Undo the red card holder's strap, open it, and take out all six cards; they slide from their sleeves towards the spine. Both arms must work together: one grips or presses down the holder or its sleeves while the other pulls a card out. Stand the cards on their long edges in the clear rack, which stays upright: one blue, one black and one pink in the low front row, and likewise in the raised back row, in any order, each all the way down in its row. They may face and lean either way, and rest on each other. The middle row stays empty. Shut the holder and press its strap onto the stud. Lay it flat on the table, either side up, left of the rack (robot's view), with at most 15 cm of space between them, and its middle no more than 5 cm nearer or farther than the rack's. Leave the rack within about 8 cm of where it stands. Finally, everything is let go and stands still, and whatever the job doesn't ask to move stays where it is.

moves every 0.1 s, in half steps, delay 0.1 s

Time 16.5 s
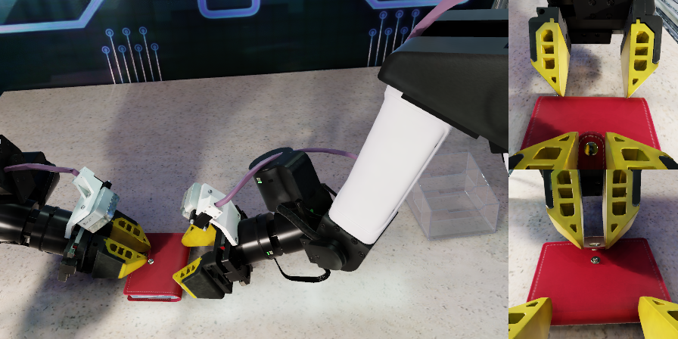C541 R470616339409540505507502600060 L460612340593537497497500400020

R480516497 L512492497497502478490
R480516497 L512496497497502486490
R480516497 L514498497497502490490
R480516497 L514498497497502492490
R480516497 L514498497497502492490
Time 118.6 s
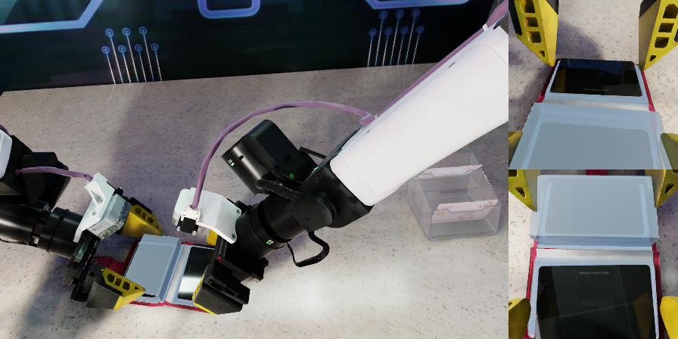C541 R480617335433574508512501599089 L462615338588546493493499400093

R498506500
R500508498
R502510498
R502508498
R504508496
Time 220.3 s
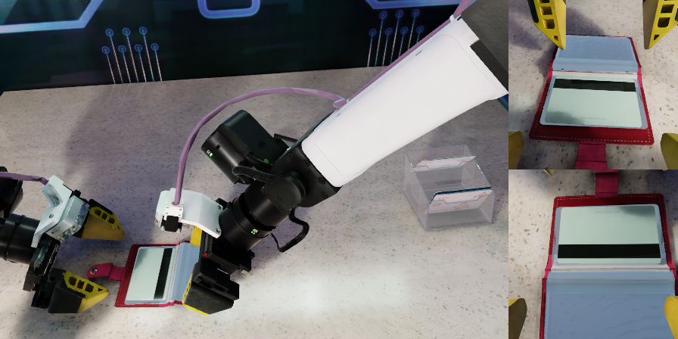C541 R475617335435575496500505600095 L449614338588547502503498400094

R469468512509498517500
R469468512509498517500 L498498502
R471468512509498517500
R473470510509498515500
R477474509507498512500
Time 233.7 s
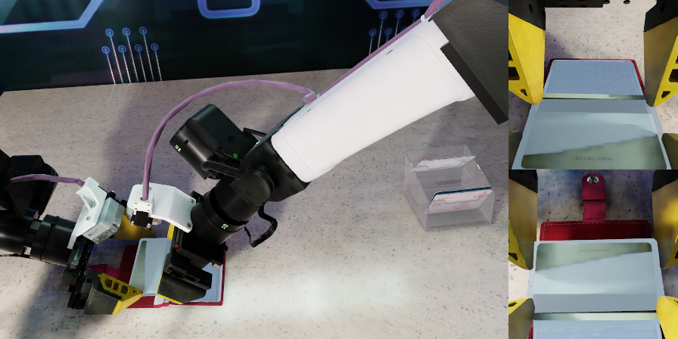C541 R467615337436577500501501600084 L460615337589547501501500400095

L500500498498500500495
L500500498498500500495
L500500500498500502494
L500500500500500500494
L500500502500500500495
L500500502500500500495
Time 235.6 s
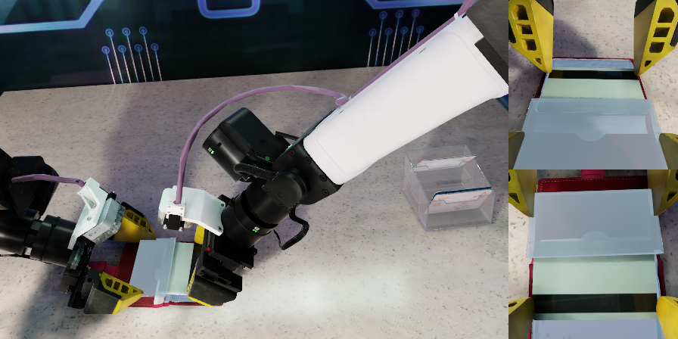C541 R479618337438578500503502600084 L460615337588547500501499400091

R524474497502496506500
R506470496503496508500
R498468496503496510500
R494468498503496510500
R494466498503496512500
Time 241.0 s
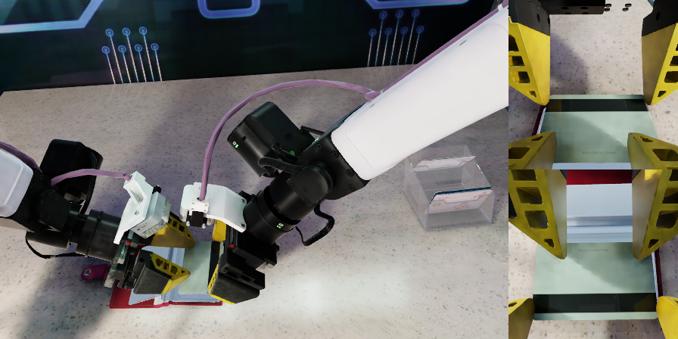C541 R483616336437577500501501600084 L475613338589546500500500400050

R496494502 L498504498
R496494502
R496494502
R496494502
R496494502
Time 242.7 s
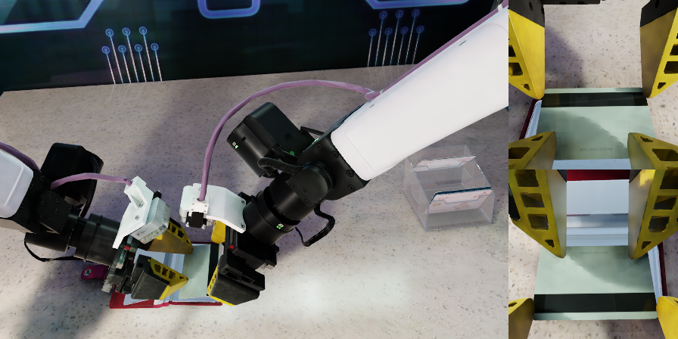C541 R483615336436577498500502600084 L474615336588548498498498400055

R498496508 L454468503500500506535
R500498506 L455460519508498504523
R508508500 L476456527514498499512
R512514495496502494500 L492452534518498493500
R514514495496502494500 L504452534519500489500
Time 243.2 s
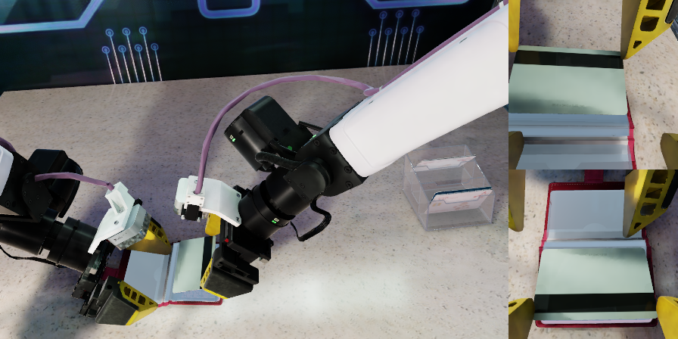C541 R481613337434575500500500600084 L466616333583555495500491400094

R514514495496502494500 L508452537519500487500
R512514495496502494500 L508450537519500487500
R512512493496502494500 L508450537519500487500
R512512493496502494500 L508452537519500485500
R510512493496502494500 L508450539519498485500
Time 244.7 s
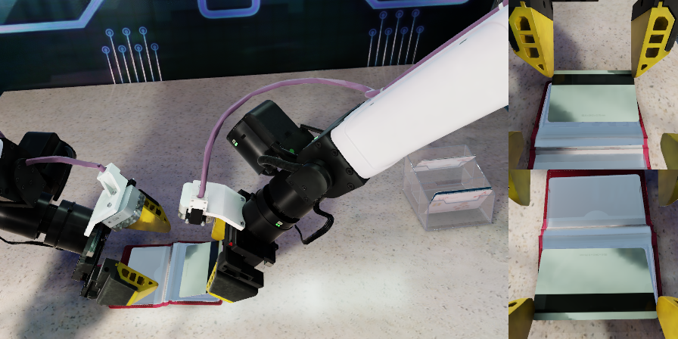C541 R483615337436577500501502600084 L466610337586551499499499400094

hold
hold
L508502506502498498500
L517502515504496496500
L533508512504496494500
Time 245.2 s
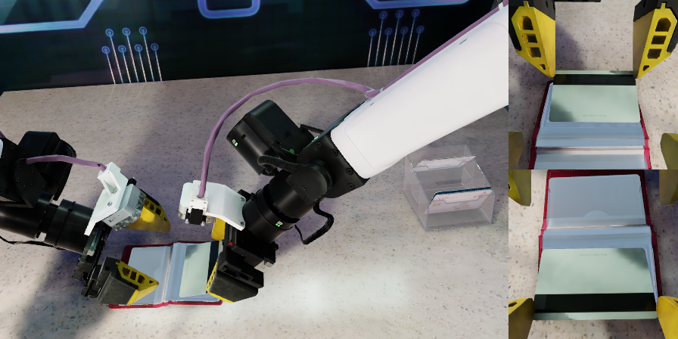C541 R483615337436577500501502600084 L466610339586551501501500400094

L548514503502496494500
L547526487498500494500
L539534482494500496500
L525538486494498500500
L517542481492500502500
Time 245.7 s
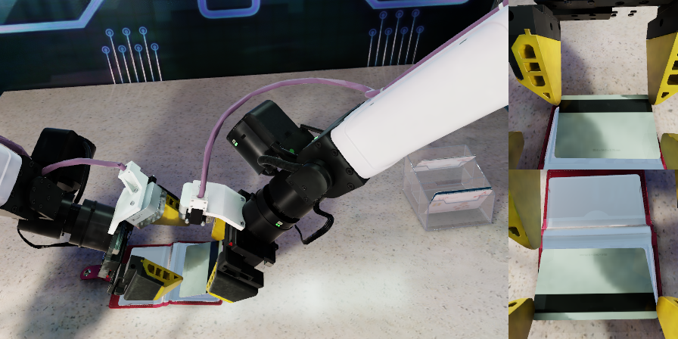C541 R483615337436577500501502600084 L474611339588547502501503400094

L509540481492500503500
L503536482492500503500
L499532482492500505500
L499530480492500505500
L499530480492500505500
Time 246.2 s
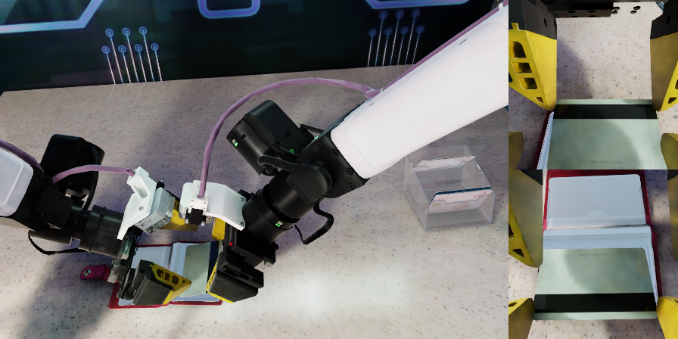C541 R483615337436577500501502600084 L476612339588547502502502400094

L499530480492500505500
L497530480492502505500
L497526484494500506500
L497516492
L498508496
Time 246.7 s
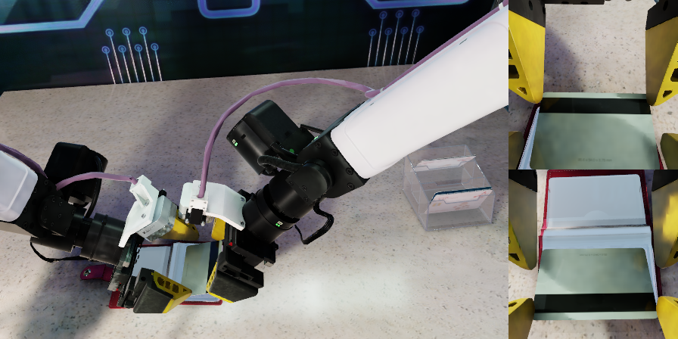C541 R483615337436577500501502600084 L476615337588548500501498400094

hold
hold
hold
hold
hold
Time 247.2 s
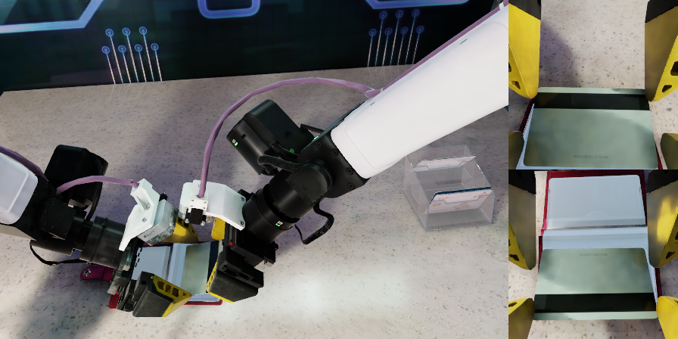C541 R483615337436577500501501600084 L476616337587549500502498400094

L500500500500502500495
L500500500500502500495
L500500500500500500495
L500500500500500500495
L500500500500500500495
L500498500500500500495
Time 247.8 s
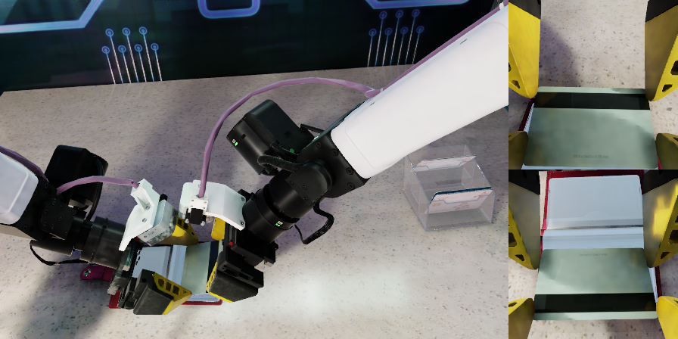C541 R483615337436577500501501600084 L476616337587549500502498400087

L500498500500500500495
L500498500500500500495
L500498500500500500495
L500500500500500500507
hold
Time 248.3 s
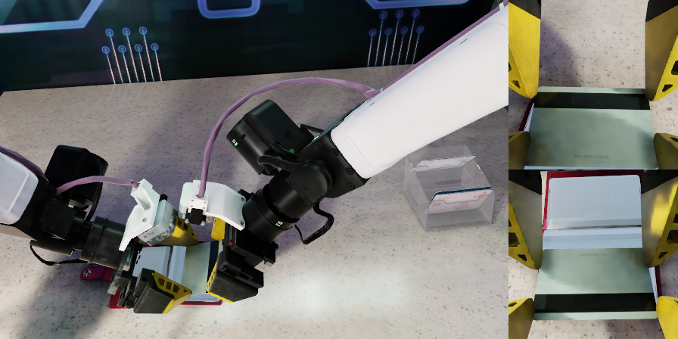C541 R483615337436577500501501600084 L476616337587549500502498400084

hold
hold
R500500502502500502514
R500500500502500502508
R498500500
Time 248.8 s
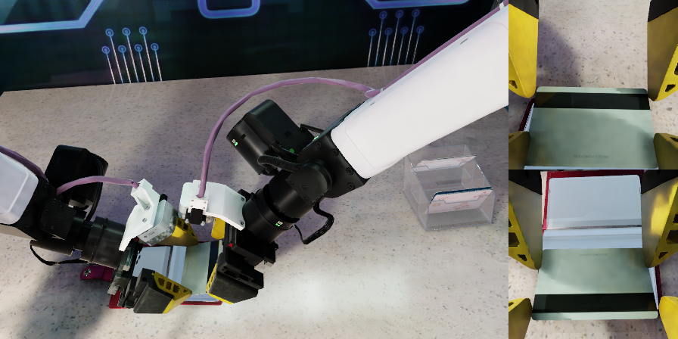C541 R483615337436577500501501600093 L476616337587549500502498400084

hold
R500506502
R500508500
R502510498
R504512496
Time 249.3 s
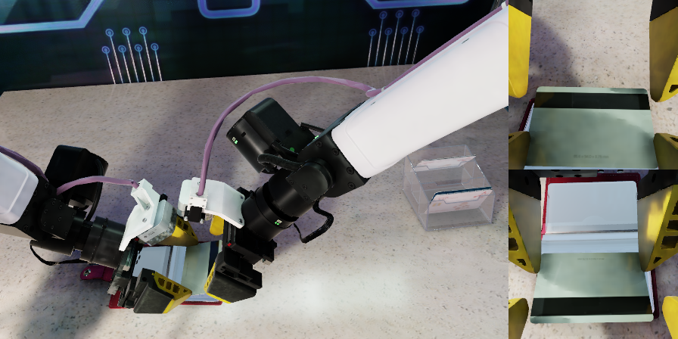C541 R482614337435576501501500600092 L476616337587549500502498400084

R504512496
R504510496
R502510496
R504512498
R502510498
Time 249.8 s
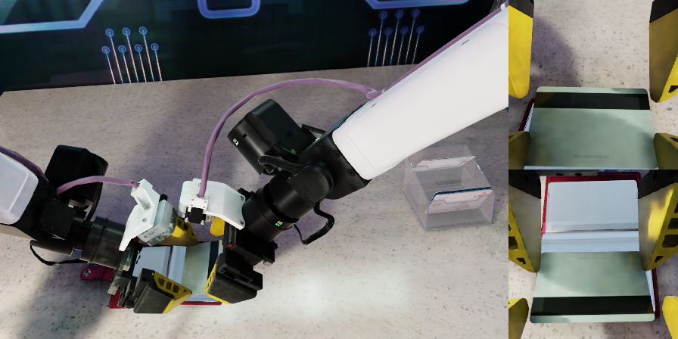C541 R482615337435576501501500600092 L476616337587549500502498400084

R502508498
R502508498
R502508498
R502506500
R500506498
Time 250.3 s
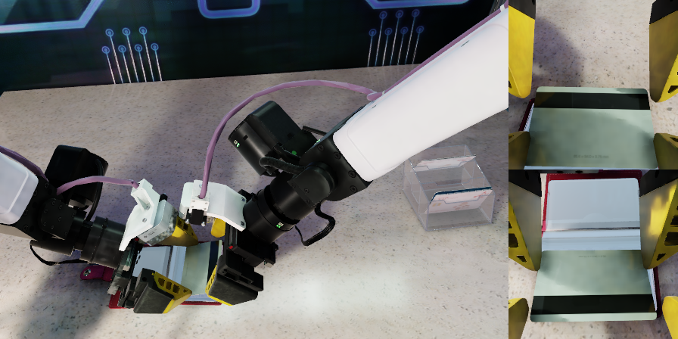C541 R483615337435576501501500600092 L476616337587549500502498400084

R500506500
R500506498
R502506500
R500506500
R500506500
R500504500
R500504500
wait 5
R500498500500500500495
R500498500500500500495
R500498502500500500494
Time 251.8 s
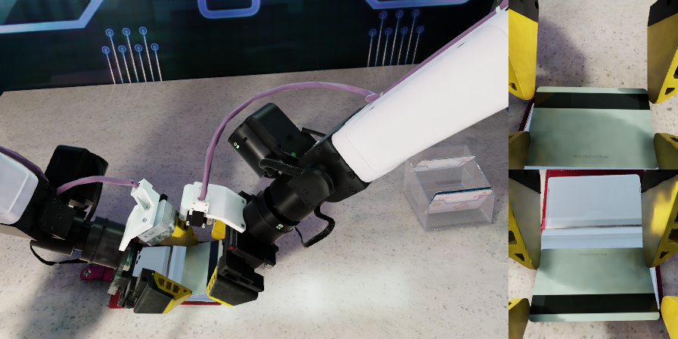C541 R483616337435576500501501600088 L476616337587549500502498400084

R500498500500500500494
R500498500500500500494
R500498500500500500494
R500498500500500500495
R500498500500500500495
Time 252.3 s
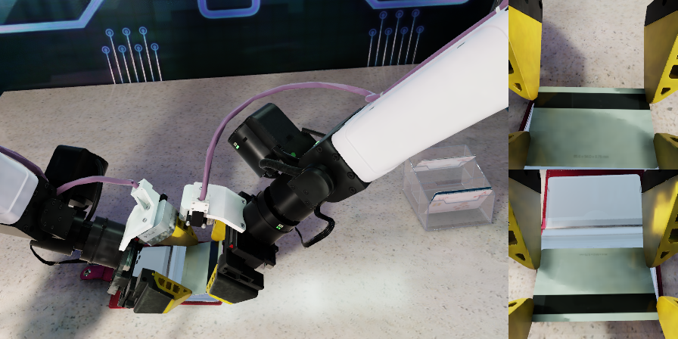C541 R483616337435576500501501600084 L476616337587549500502498400084

R500498500500500500507
hold
hold
hold
L500498500500500498514
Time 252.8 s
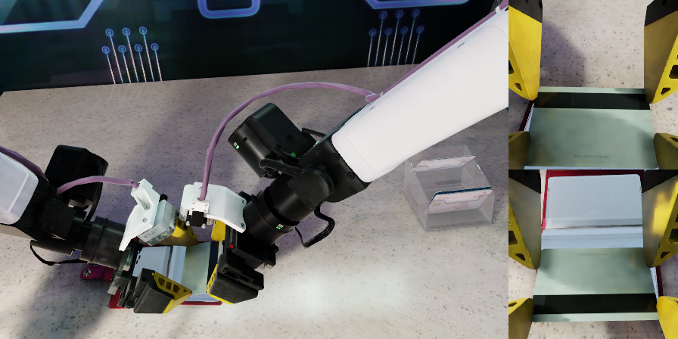C541 R483616337435576500501501600084 L476616337587549500502498400084

L500498500500500498511
L500500500500500500507
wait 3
L500500498
hold
R502502500498500498500 L497498492498504500500
R504504498496502496500 L493498486494506502500
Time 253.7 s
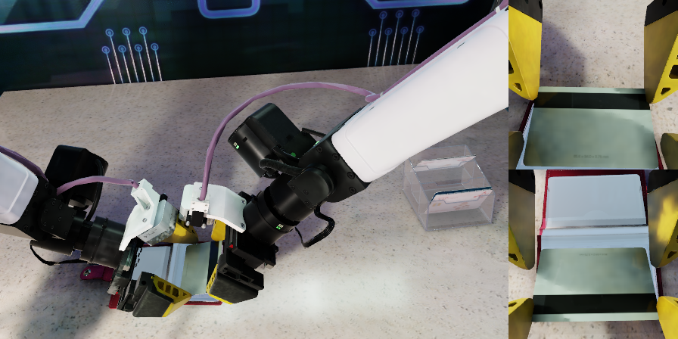C541 R483616337435576500501501600084 L476616337587549500502498400094

R520498495491510489500 L473488480494508504500
R534492494485520483500 L457476475492510507500
R563468492478536473500 L419466479491510513500
R589444493472548464500 L391456479495510520500
R608422507472556462500 L372464488498508528500
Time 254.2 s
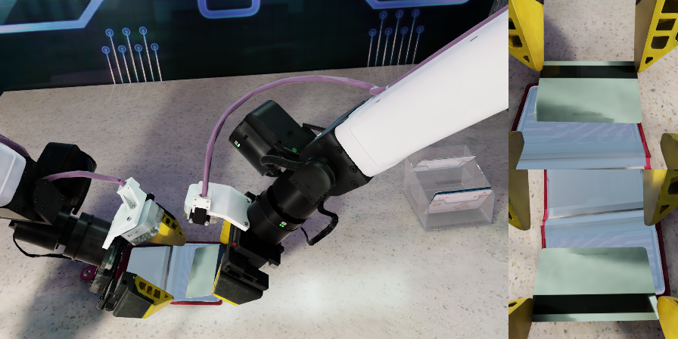C541 R489613335443582499512509599084 L466613337585553497498497400094

R617414523474558464500 L367478486500508534500
R632426536474558464500 L383496483498506536500
R646440541472558464500 L399504486498504536500
R653450546470558462500 L431506484496504528500
R655448546468558462500 L453500487495502520500
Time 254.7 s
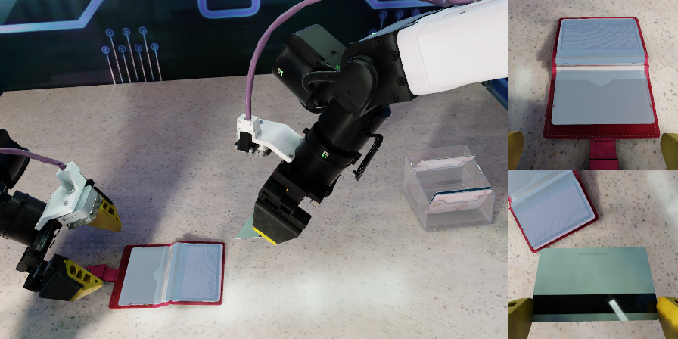C541 R510598346459591506549516585084 L445612339573568501500501400094

R652444543468556464500 L473494490495502512500
R650450539466556462500 L485490491494500506500
R650462537462556462500 L488490493494500504500
R650470533458556459500 L491490491494500504500
R648476533460556461500 L491490491494500504500
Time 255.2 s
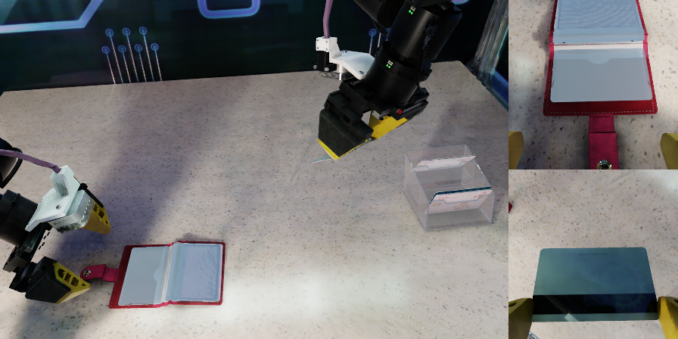C541 R536584363477597507580515558084 L443613339570571500499502400094

R644478533462556464500 L491490491494498502500
R637500519464554466500 L491490491494498502500
R632520508466554468500 L493490492
R619540489466550470500 L496492494
R605544484468546472500 L498494496
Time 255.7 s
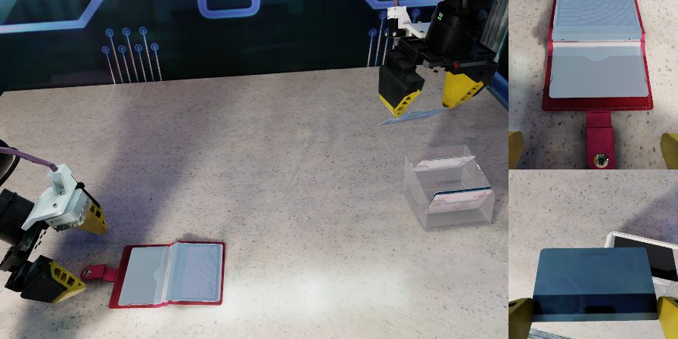C541 R559582374492600500596508528084 L442613339570571499499499400094

R575536483473532478500 L498494498
R549524483479520485500 L500494500
R527512482485510491500 L500496502
R517506481488506493500
R515504481488504493500
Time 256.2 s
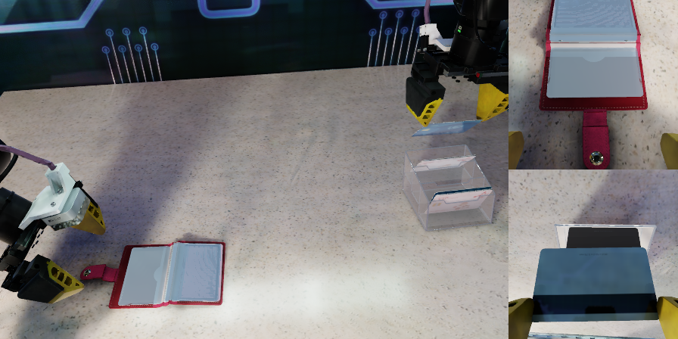C541 R569587374499600493599502512084 L442612338570572499499499400094

R513504481488504493500
R513504481488504493500
R513504481488504493500
R513504483488504495500
R509504487490502495500
R504504492494502498500
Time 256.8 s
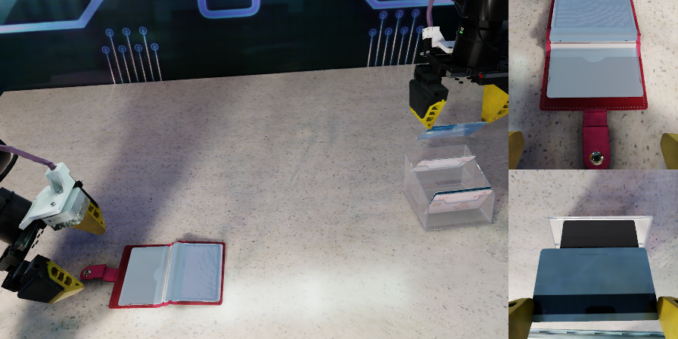C541 R571587372501599489600500510084 L442612338570572499499499400094

R500502496
hold
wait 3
R498508506
R497514512
R497528520498498500500
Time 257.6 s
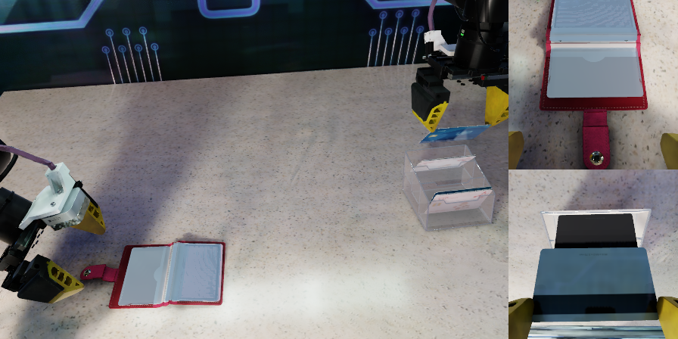C541 R571588372502599487600499509084 L442612338570572499499499400094

R496538530496498500500
R496534528
R497526524500498500500
R497510518
R497502518506498500500
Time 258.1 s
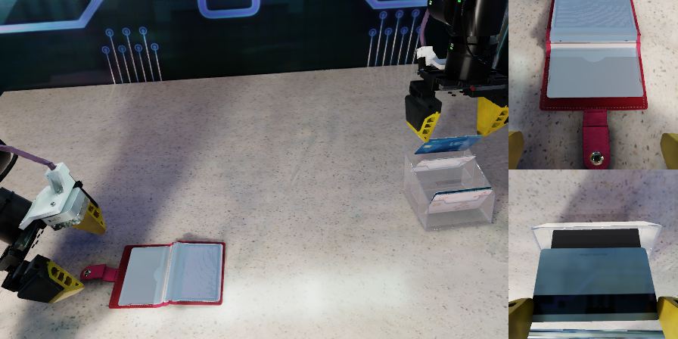C541 R571594374502598481600500509084 L442612338570572499499499400094

R497502514506498500500
R497504512
R497504510
R497504510
R499504510
R499504510
R500504508
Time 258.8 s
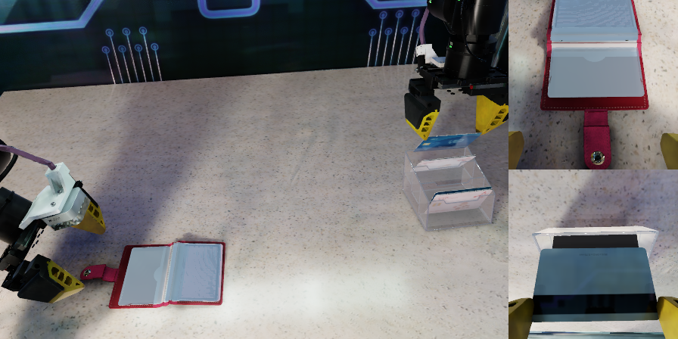C541 R571594375502598483600500509084 L442612338570572499499499400094

R500502504
hold
hold
R500504498
R502508498496498500500
R502520502494498500500
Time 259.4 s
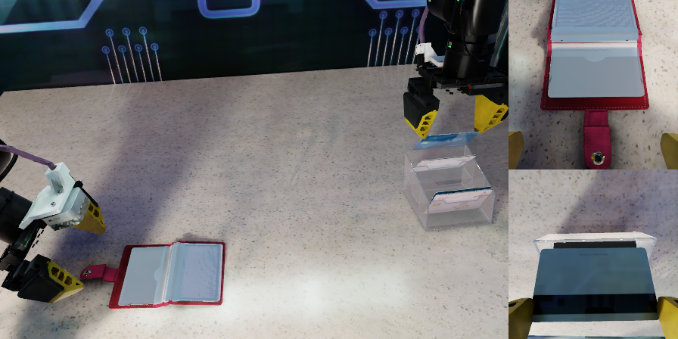C541 R571594376502599484600500509084 L442612338570572499499499400094

R504532504492498500500
R504538504492500500500
R502538504
R502528500
R500526494
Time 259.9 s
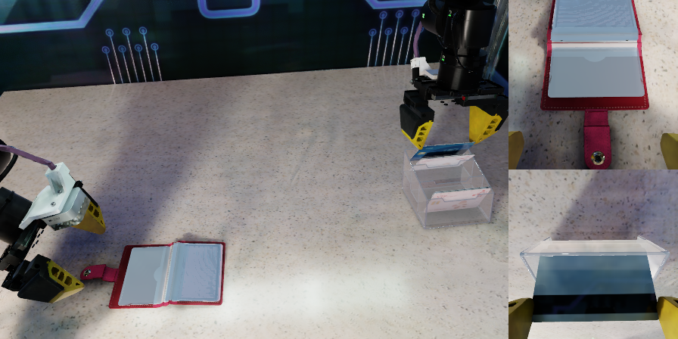C541 R571600377502598480600500510084 L442612338570572499499499400094

R501520490496500500500
R501512490
R503506490498500500514
R503506490496500500511
R501506490496500500507
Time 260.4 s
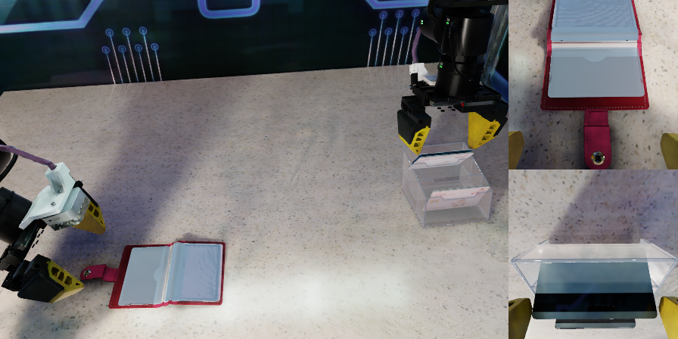C541 R571602377502598480600500510094 L442612338570572499499499400094

R501504488
R501502488
R501500488
R498482492504498502500
R498464498510498503500
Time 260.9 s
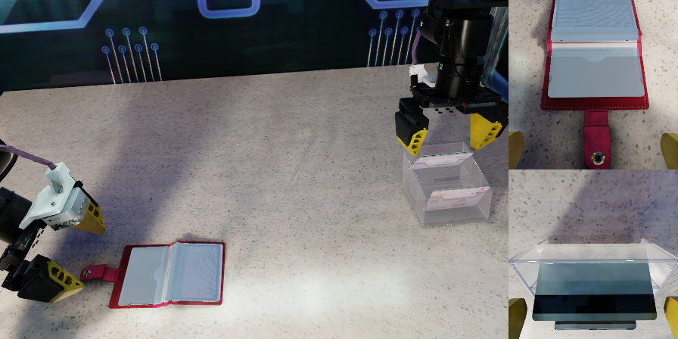C541 R571603376502598479600500510094 L442612338570572499499499400094

R476444499525486512500
R454420501539476520500
R413414485552456535500
R371418476561440548500
R340436460561426558495
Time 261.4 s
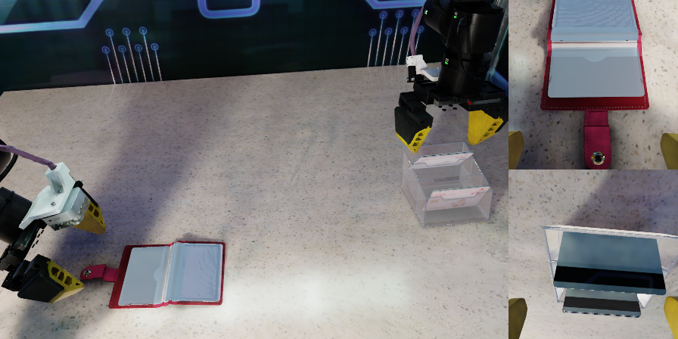C541 R566597372498600491597504522094 L442612338570572499499499400094

R328446457560420562495
R326454461560420564494
R326454461562420564494
R324462463564422566494
R324466463566422568494
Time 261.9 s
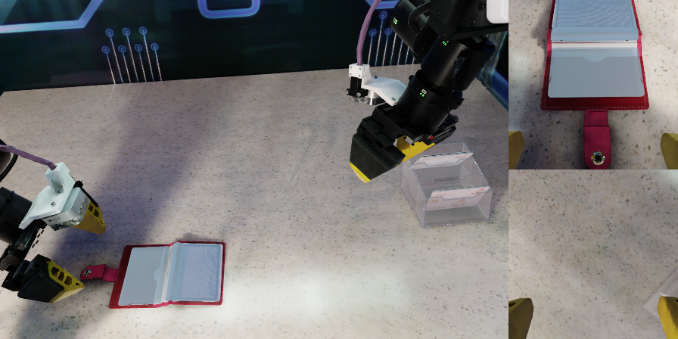C541 R538595357468595508572518567085 L442612338570572499499499400094

R324472461566420570494
R324472459566420572494
R330474455562422570494
R337472452558424568494
R368470462547440557494
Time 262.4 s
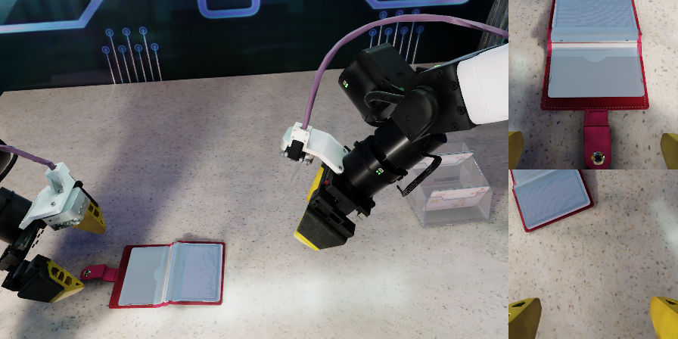C541 R511603342438578506527513596074 L442612338570572499499499400094

R398478468533454546494
R437478482520472531494
R460474492511482523494
R472468498509488521494
R476468499507490518500
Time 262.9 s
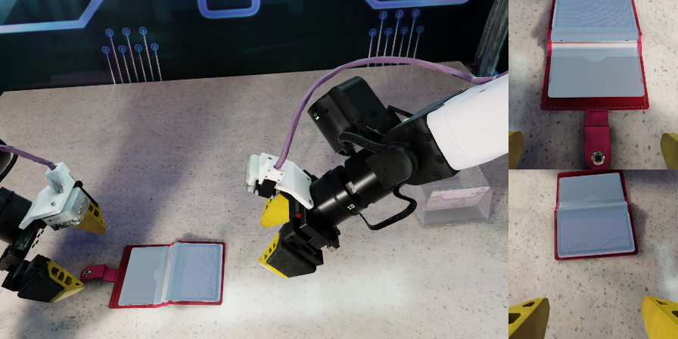C541 R499606337428569502506504600063 L442612338570572499499499400094

R476470499505490518500
R478472497505490518500
R478472497505490516500
R478472497505490516500
R482474497503492514500
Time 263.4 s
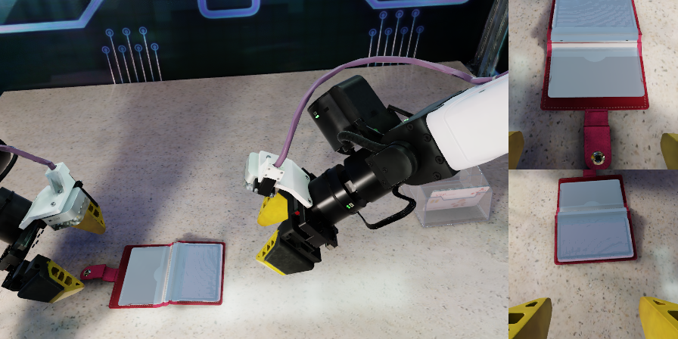C541 R498605337426567501504502600060 L442612338570572499499499400094

R486480497503494510500
R490486497502496508500
R494490500
R498494500
hold
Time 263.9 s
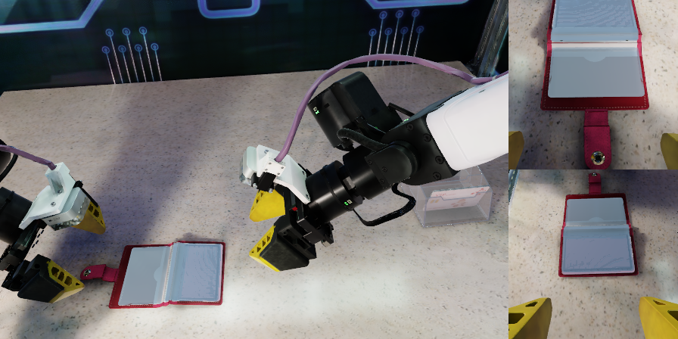C541 R496602336422562499500502600060 L442612338570572499499499400094

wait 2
L496508502
L494514504504498500500
L492524502
L492532500
L492530502500498500460
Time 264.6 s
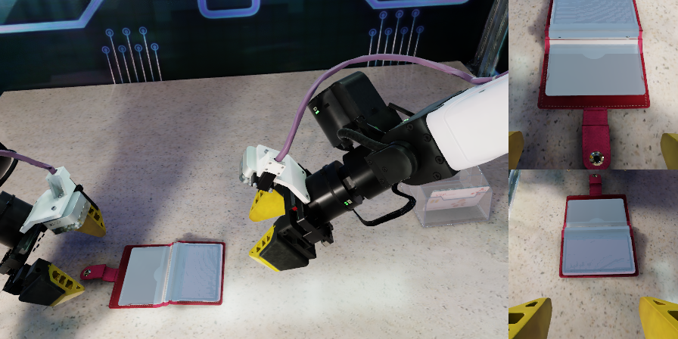C541 R496602336422562499500502600060 L442614338570572499500499400094

L496524502500498500460
L496514502502498500460
L496508502502500500476
L496506502500500500485
L496504504
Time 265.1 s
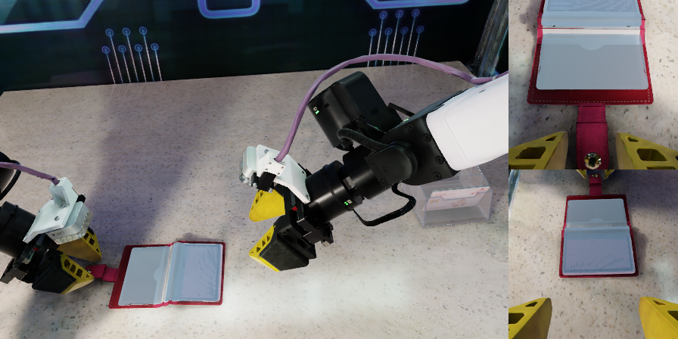C541 R496602336422562499500502600060 L441617337570572499500499400032

L496502504
L496502504
L496500504
L496500504
L498500504
